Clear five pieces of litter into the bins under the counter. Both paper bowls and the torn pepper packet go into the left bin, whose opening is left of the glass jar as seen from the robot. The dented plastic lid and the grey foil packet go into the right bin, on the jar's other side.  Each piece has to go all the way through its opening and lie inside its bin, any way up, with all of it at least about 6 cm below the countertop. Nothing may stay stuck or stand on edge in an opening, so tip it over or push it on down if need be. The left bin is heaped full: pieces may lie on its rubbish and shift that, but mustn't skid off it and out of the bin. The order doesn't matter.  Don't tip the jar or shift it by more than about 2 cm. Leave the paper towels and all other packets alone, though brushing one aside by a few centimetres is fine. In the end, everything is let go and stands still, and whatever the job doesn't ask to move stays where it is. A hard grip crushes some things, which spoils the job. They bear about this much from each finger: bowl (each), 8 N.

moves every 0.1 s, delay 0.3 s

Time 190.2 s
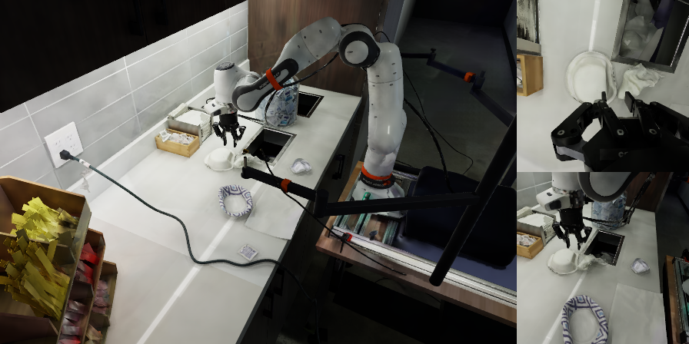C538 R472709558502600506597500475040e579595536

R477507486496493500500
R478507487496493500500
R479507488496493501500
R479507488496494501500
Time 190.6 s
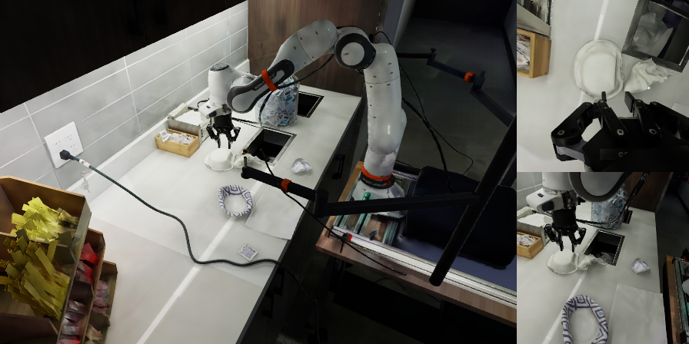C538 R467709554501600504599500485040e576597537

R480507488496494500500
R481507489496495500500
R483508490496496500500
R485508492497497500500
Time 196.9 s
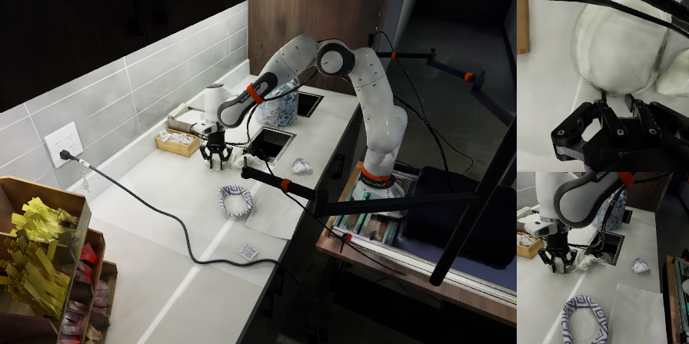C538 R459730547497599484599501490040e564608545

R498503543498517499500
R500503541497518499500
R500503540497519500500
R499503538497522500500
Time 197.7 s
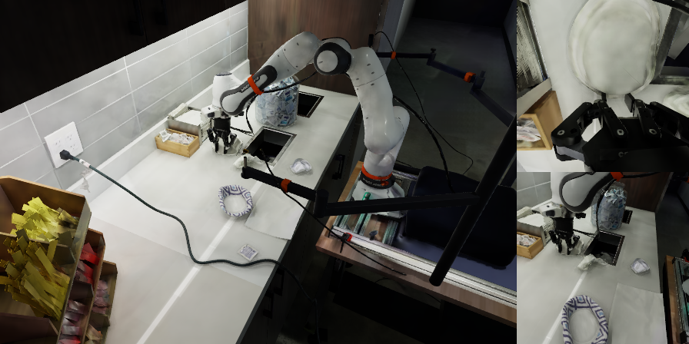C538 R461730577493599487591501458040e566610552

R493504521497528501500
R494504520498529501500
R495503519498529501500
R496503518498529501500
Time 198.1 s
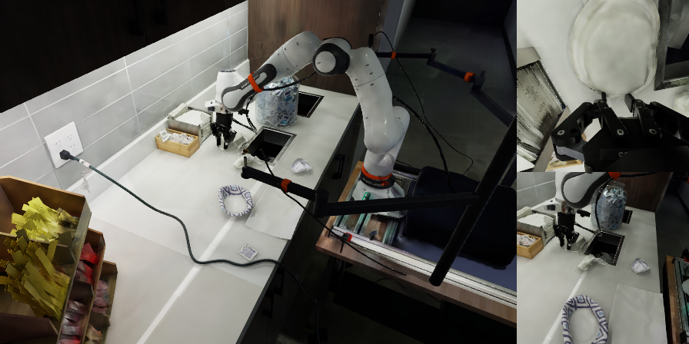C538 R461730586490599489576501435040e566610554

R497503517498529501500
R499503516498529501500
R501503516499529501500
R504504514499529501500
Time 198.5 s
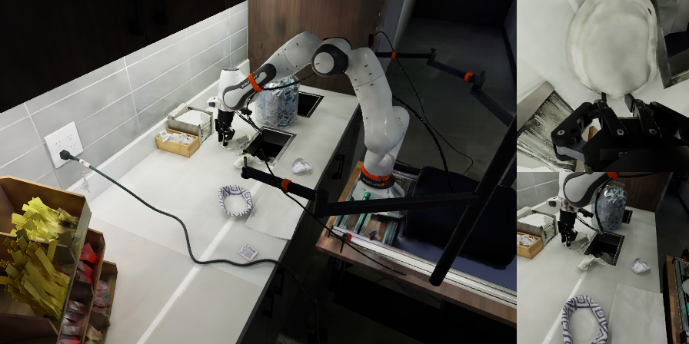C538 R462730593486599492555501416040e566611554

R507504513499529501500
R510504512498529501500
R513502511498529501500
R516501510499529501500
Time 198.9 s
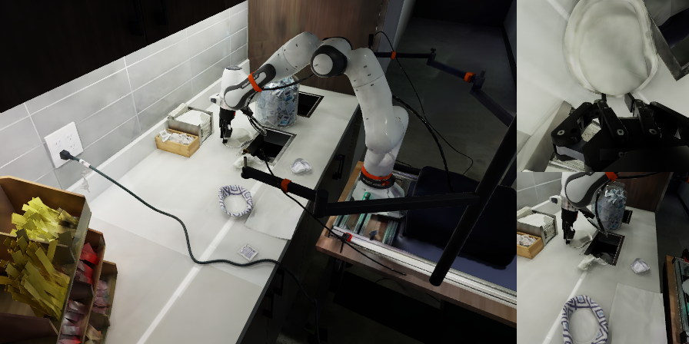C538 R462730600484599496529501404040e566611553

R519500508499529501500
R524500505499529500500
R529500503498529500500
R537500497498527500500
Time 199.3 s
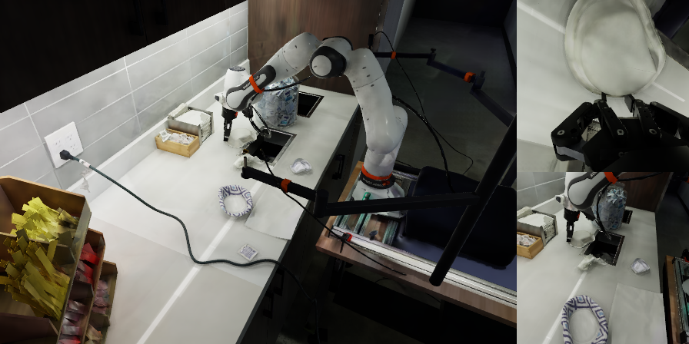C538 R464731606483599501502501400040e565610552

R545500492498525500500
R552500484498518500500
R556500477498513500500
R559500472498509500500
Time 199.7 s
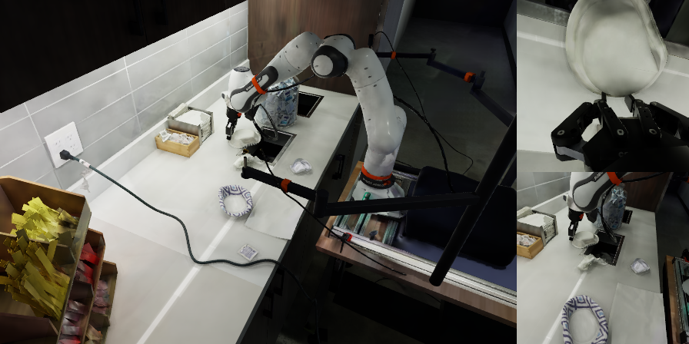C538 R469731609483598505478502403040e566608550

R549500475498506500500
R549499474498505500500
R550499474498505500500
R554499473498505500500
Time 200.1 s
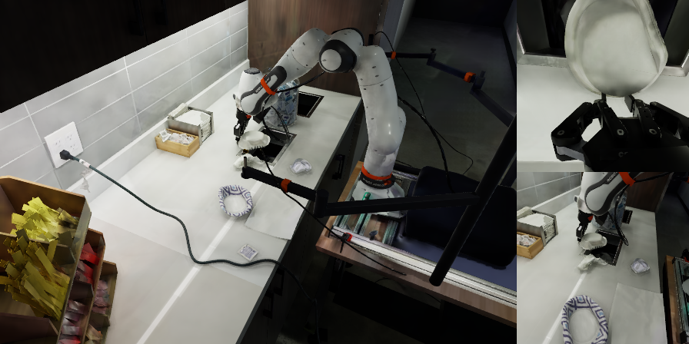C538 R482731606484598508464502407040e572602546

R546500476498505500500
R547483479495504494500
R546466482493504488500
R536455489493503486500
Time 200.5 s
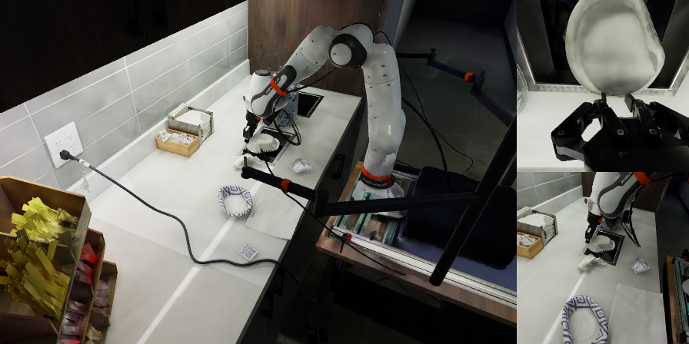C538 R493730601484598508461501408040e579596543

R526450493493503487500
R515463496496502492500
R508478498497502495500
R505492497499501497500
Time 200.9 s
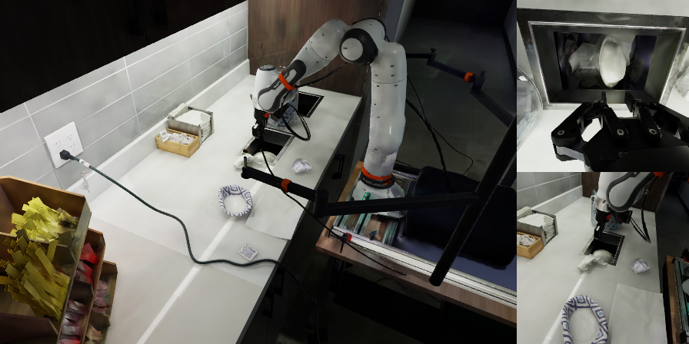C538 R504724597494600503459501409040e586592540

R504498497499501497500
R503499498499501497500
R503499498
R502498500
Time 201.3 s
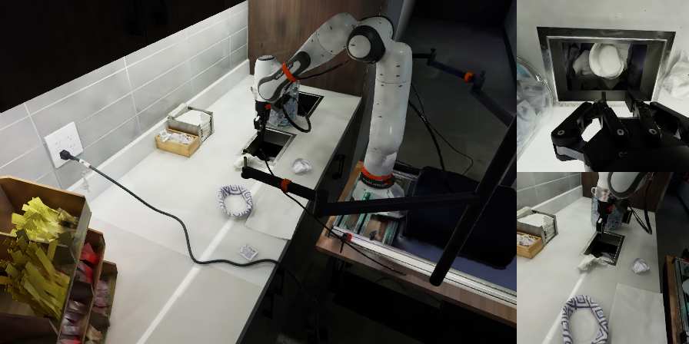C538 R506717597498600501458500409040e591590539

R500498501
hold
hold
hold
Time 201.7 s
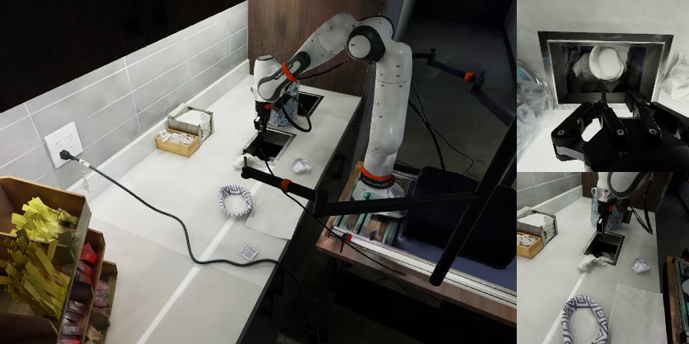C538 R507717596500600500458500409040e591590538

hold
hold
R497500491500498500540
R495500481500496500540
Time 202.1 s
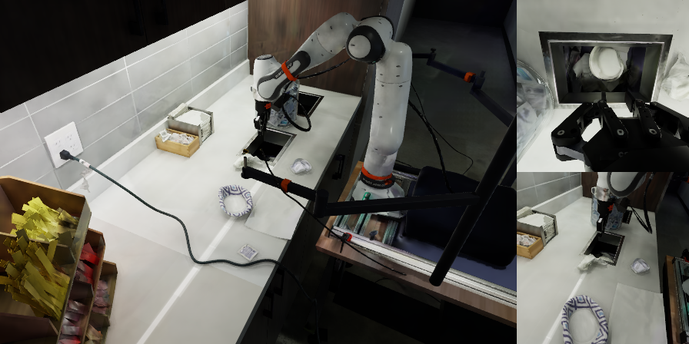C538 R507717596501600500457500409040e591590538

R492499468500494500537
R491497457500492501527
R492496454500492501518
R495495451500491501508
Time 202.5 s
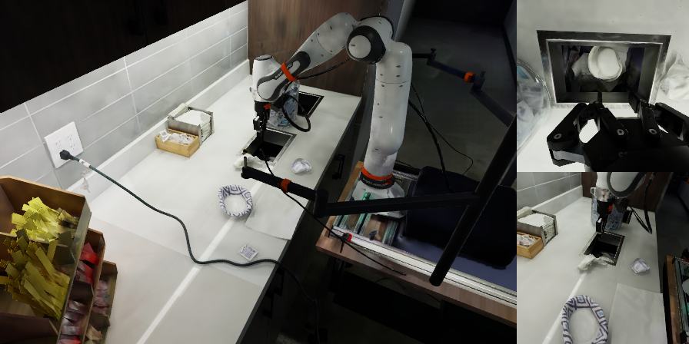C538 R506717594501600500459501409058e591590538

R496493450500491501500
R497493450500491502500
R498492450500491502500
R498492450500490502500
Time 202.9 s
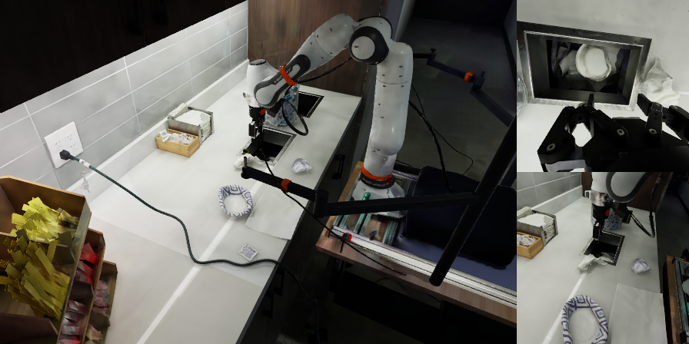C538 R501717582502600500468501405080e590589535

R498493451500490501500
R498493451500490501500
R498493451500491501500
R498493451500491501500
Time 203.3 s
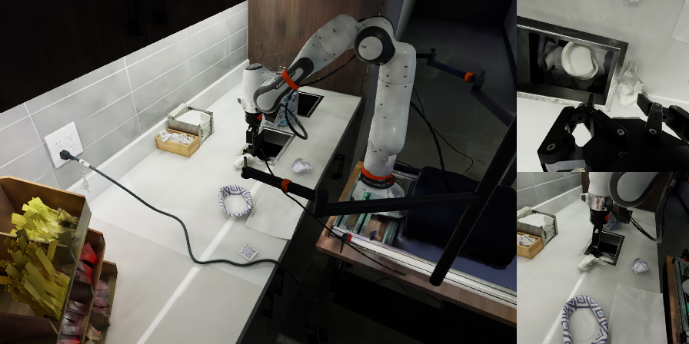C538 R497716567501600500477500403080e592588532

R498493451500491501500
R498493452500490501500
R498494453500490501500
R498494453500490501500
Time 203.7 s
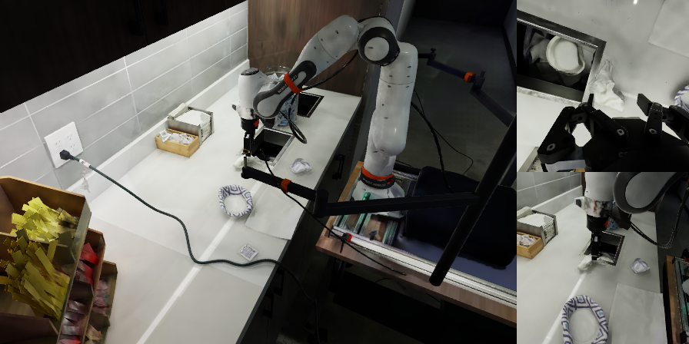C538 R494715554501600500486500401080e592588529

R497493454500491501500
R496493454500491501500
R494492455500491501500
R492492455500490500500
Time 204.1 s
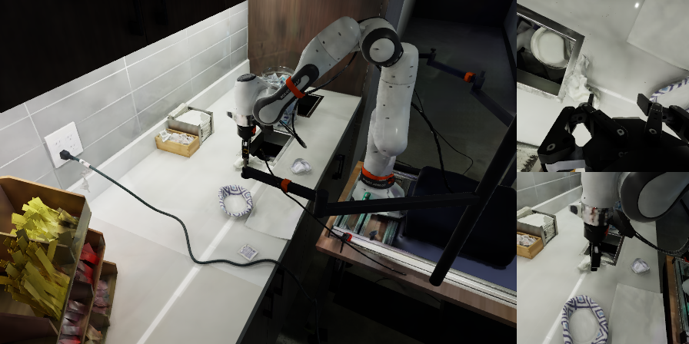C538 R491714538501600500497500400080e592588526

R491492455500490500500
R490493455500490500500
R488496454500491500500
R487498455500491500500
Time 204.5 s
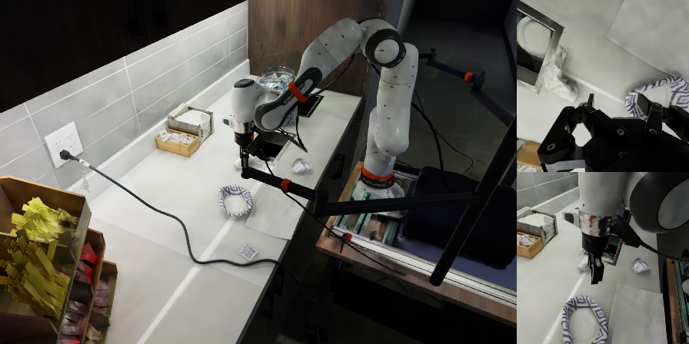C538 R489712523500600500507500400080e592588524

R487499457500491500500
R488500462500492500500
R489500467500493499500
R490500473499494499500
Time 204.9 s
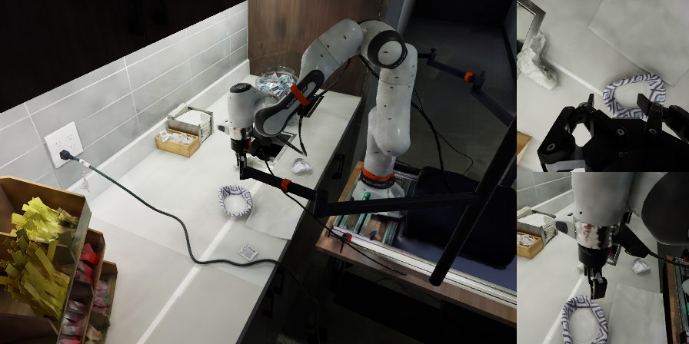C538 R486710509500600501517501402080e591588521

R491500478499495499500
R493501486499497500500
R495501488500497500500
R496501489
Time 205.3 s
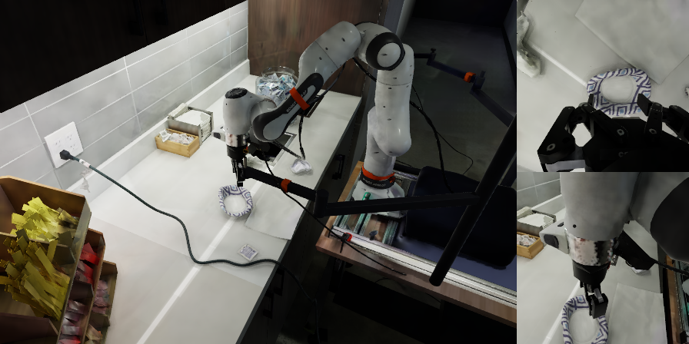C538 R483709499500600501524501403080e588589520

R497501488500497500500
R497501487
R497501487499497500500
R496500488
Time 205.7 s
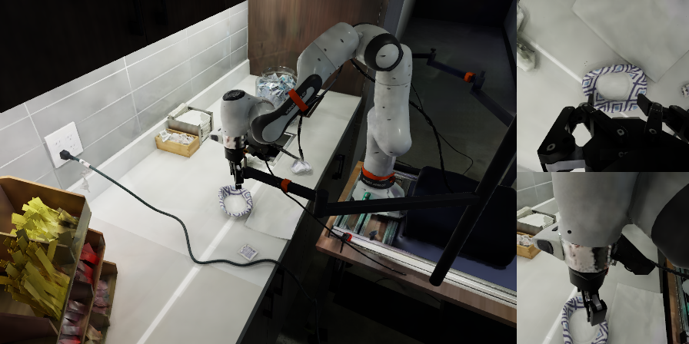C538 R482709496500600501527501404080e586590519

R497500491
R498501493
R499501495
R499501496
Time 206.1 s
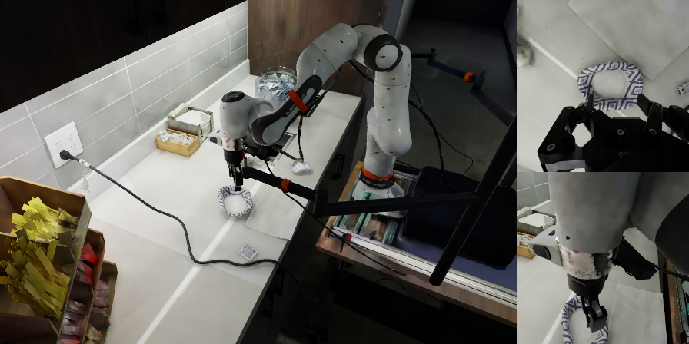C538 R481709493500600501529501404080e586590519

R499501497
R499501497
R500501497
R500501498
hold
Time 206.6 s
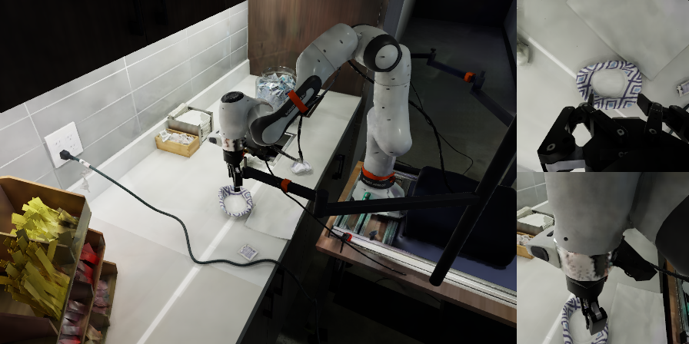C538 R481709492500600500529500404080e585590518

hold
hold
hold
hold
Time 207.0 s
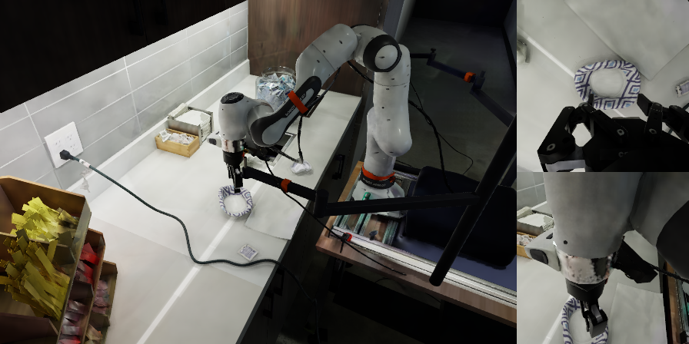C538 R481709492500600500530500404080e585590518

hold
hold
R501509500500502500500
R501517501500505500500
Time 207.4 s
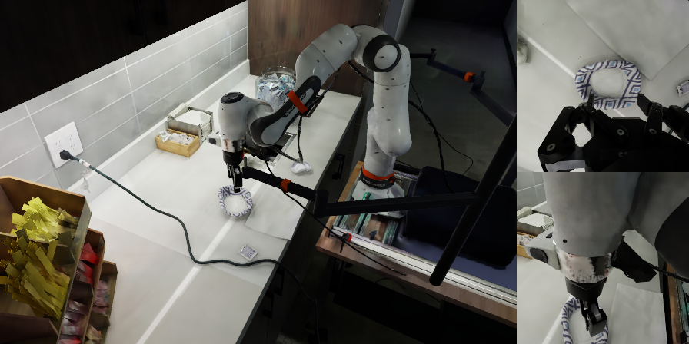C538 R481709492500600500529500404080e584591518

R502531502500508500500
R502540502500510501500
R502540503500510501500
R502537504501507502500
R501530504501505502500
R501524503501503503500
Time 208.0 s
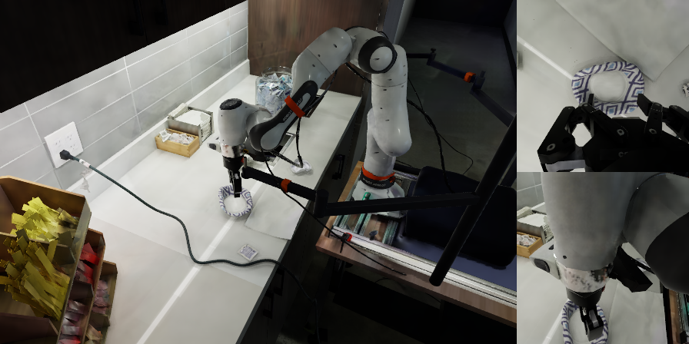C538 R481715492502600500524499403080e582592518

R501519503501502503500
R501516503501502503500
R501513503
R501512503
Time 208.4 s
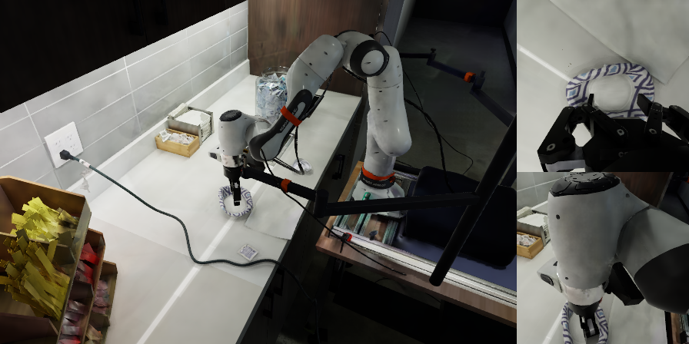C538 R481726492502600499519499402080e576595518

R502512503
R502512503
R502511503
R502508503
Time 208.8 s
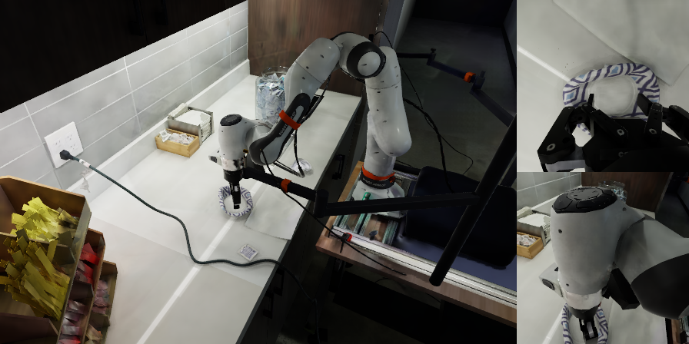C538 R481729492502600499518499402080e574596518

R502505503
R502503503
R502502503
R503501502
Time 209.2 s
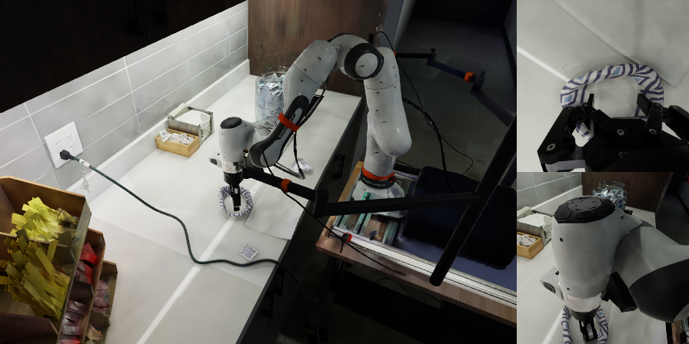C538 R481732492502600499518499402080e573597518

R503500501
R503498501
R502497501
R501496501
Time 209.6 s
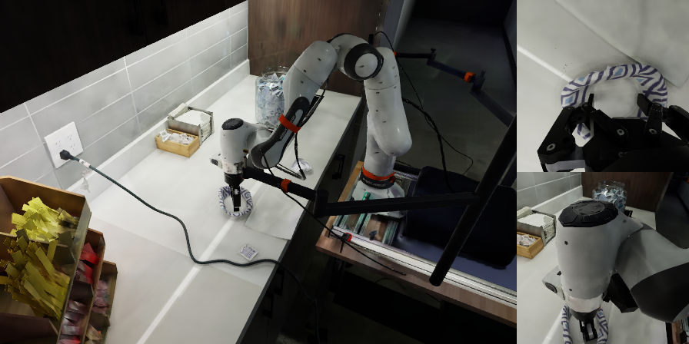C538 R481733492500600500517500402080e573597518

R501496501
R501497501
hold
hold
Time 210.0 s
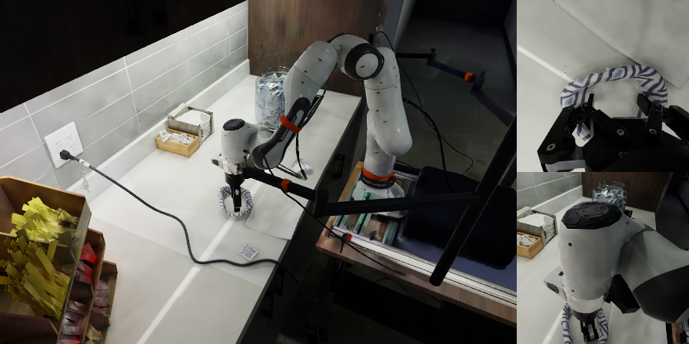C538 R481733492500600500517500401080e573597518

hold
hold
hold
R496501505500507499500
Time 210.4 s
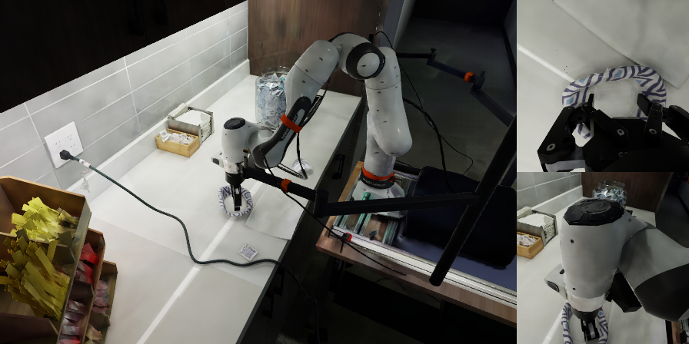C538 R482732493499600500517500401080e574597518

R491501510500514499500
R487501514500521499500
R483500515500525499500
R480501514499527499500
R479502513499527499500
R479504512498527498500
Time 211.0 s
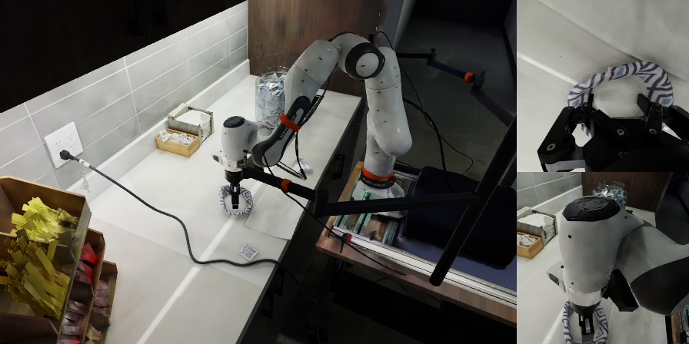C538 R481732497499600501503501400080e574597518

R478506511498528498500
R477506511497528498500
R476507511497528498500
R471507517497523497500
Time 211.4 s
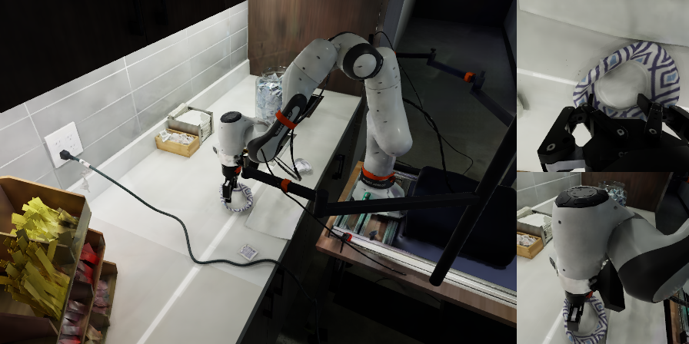C538 R476731503498600502476502403080e573597519

R466507522497519497500
R467508521497514497500
R465509523497509498500
R464509525497505498500
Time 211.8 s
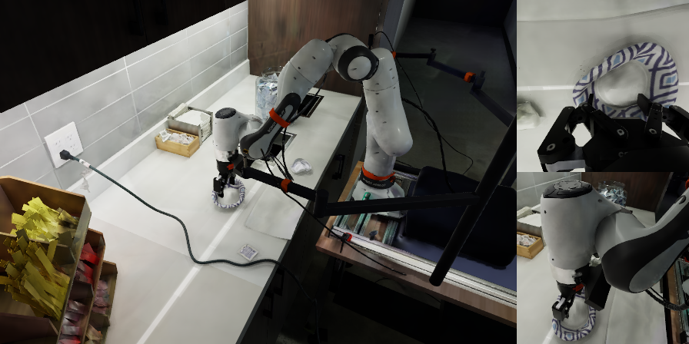C538 R471730509498600502452501412080e570599520

R463509527497503498500
R463509530497501497500
R463509533497500497500
R464510532496499497500
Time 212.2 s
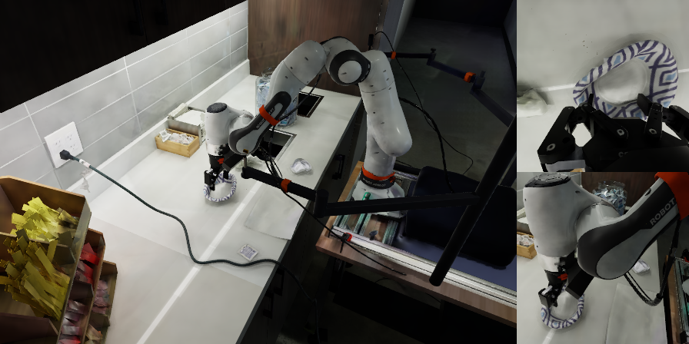C538 R463730519498600503444501417080e566602522

R470510535496499498500
R475511537496498498500
R480510538496498498500
R489510539496498498500
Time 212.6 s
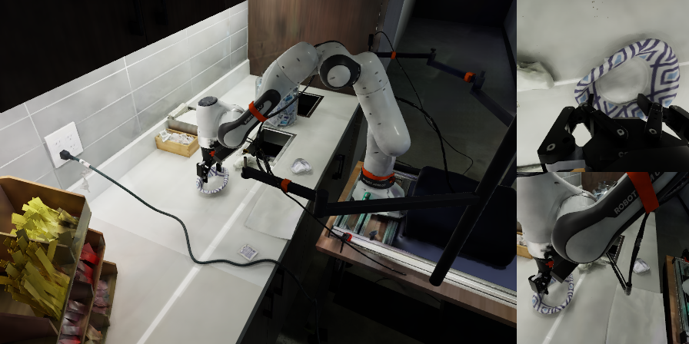C538 R455730530499600504443502418080e561607525

R496509539495499498500
R501509537495499498500
R506508537495499498500
R509508537496498499500
